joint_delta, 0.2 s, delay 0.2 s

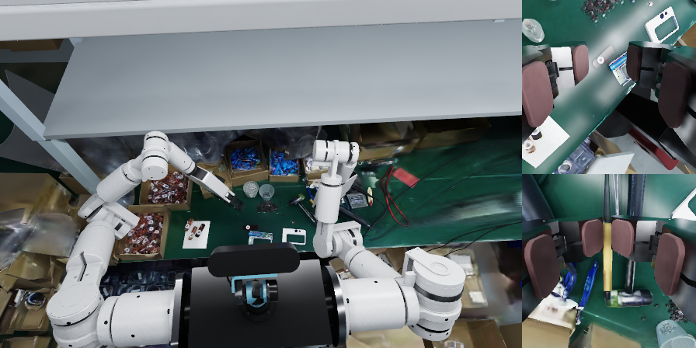R joints 144 -112 -81 -86 154 -138 -37, 426 -286 52, -1 6 -100, -49 87 6, 15. L joints -148 -78 143 -110 -72 100 -43, 429 75 177, -5 -43 -90, -65 -67 35, 53. Camera -101 -11 1277, 52 -2 -86, -6 -100 -2

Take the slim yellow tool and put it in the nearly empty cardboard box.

R559500541496526440700499 L500500500500500500500499
